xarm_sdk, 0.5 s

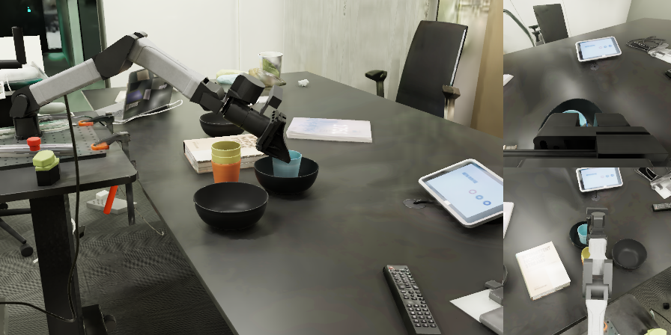R 642 -254 98, 83 -24 -50, -32 -94 -9, 2. Camera 246 -1440 556, 23 90 -36, 97 -25 0
arm.set_servo_cartesian([641.5, -253.5, 97.6, -170.2, -59.5, -27.1])
arm.set_gripper_position(23)

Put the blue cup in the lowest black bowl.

arm.set_servo_cartesian([641.5, -253.5, 97.6, -170.2, -59.6, -27.1])
arm.set_gripper_position(428)
